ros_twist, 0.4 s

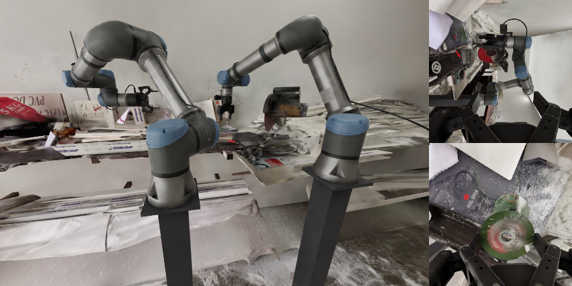R 629 -28 145, 5 3 -100, 50 -86 -1, 85. L 534 400 292, -9 -100 0, 0 0 100, 87. Camera -453 258 312, 94 -18 -29, -19 -98 -1

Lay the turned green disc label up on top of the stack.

right_twist: {linear: {x: 0.006, y: -0.013, z: -0.015}, angular: {x: -0.06, y: 0.07, z: -0.04}}
right_gripper: {position: 0.076}
left_twist: {linear: {x: 0.000, y: 0.000, z: 0.000}, angular: {x: 0.00, y: 0.00, z: 0.00}}
left_gripper: {position: 0.088}
